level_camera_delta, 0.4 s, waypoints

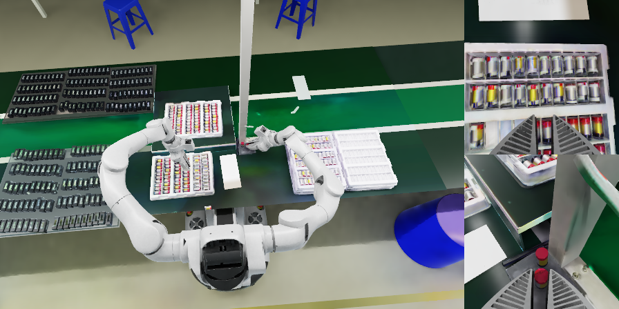R 84 1333 824, -57 76 31, 49 1 87, 17. L -258 1310 669, 22 97 -13, 5 -15 -99, 18. Camera 1393, -1 87 50, 100 1 0

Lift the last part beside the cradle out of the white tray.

R498505505501501500496 L481519503499500513501
